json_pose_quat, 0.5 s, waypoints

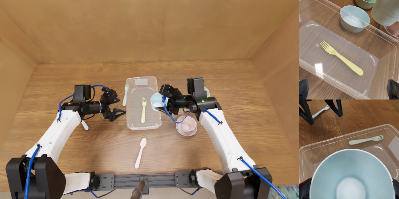R 338 -84 221, 30 78 -55, 94 -33 4, 76. L 340 110 168, 26 -80 -55, -85 -46 27, 86. Camera 67 -33 814, 43 0 -90, -3 -100 -1
{"right": {"position": [0.338, -0.084, 0.221], "rotation": [0.258, -0.713, -0.516, -0.398], "gripper": 0.076}, "left": {"position": [0.340, 0.110, 0.168], "rotation": [0.339, 0.787, -0.394, 0.333], "gripper": 0.086}}

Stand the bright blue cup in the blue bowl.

{"right": {"position": [0.414, -0.166, 0.156], "rotation": [0.131, -0.848, -0.250, -0.450], "gripper": 0.036}, "left": {"position": [0.443, 0.160, 0.122], "rotation": [0.237, 0.950, -0.069, 0.189], "gripper": 0.043}}
